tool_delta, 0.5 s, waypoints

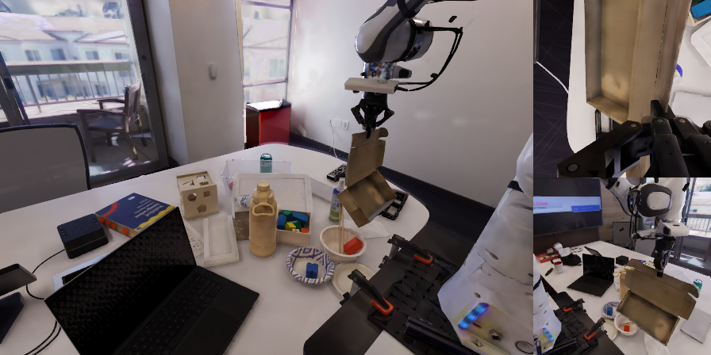R 332 270 800, 3 100 -2, -78 4 63, 3. Camera 662, 1 48 88, 100 -2 0

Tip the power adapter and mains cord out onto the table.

R680520494495500499498
